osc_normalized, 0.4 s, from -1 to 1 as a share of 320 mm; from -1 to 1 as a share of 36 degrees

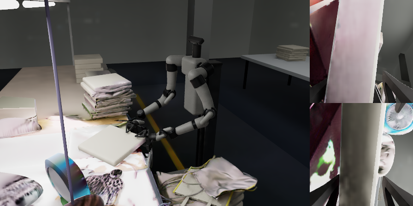R 494 -25 56, 65 70 -28, 24 16 96, 58. L 456 76 61, 89 -42 -18, 23 8 97, 59. Camera 938 1686 942, -33 -88 -34, -93 35 0

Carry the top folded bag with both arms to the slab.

[0.003, 0.002, -0.029, -0.232, 0.158, 0.017, -0.99, 0.004, -0.003, -0.018, 0.299, 0.252, -0.054, -1.00]
